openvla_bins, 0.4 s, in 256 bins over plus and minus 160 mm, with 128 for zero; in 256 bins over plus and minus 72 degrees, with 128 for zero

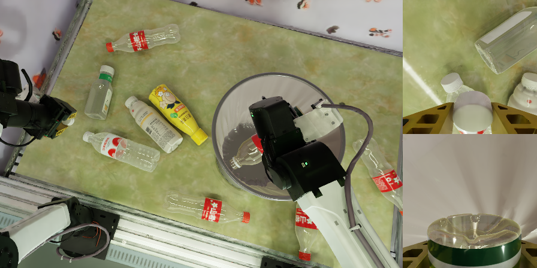R 212 -25 589, 44 -37 82, 61 79 3, 52. L -350 -36 673, 17 3 98, 62 -78 -8, 29. Camera 773, 1 -25 -97

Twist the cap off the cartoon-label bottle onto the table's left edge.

128 134 155 123 132 127 101 104 136 154 125 119 130 25
